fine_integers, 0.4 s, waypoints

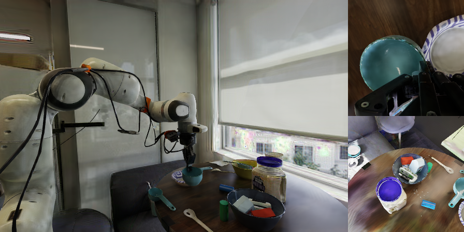R 554 111 102, 0 -4 -100, 23 97 -4, 3. Camera 156 -548 397, 44 90 -6, 90 -44 -2
55446,11127,10235,3694,31117,-693,344

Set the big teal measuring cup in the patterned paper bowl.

59300,19034,10354,8569,30460,-1576,43
